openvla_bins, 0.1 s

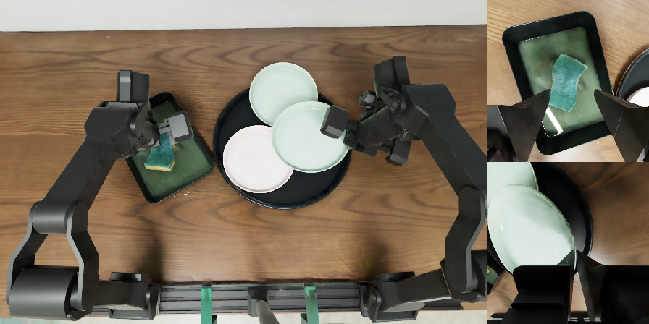R 241 -37 714, -17 22 96, 92 39 8, 1. L -204 -54 741, -1 1 100, 96 -27 1, 64. Camera 781, 0 -33 -95

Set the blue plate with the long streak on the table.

105 124 130 128 121 121 0 133 131 118 121 138 116 194
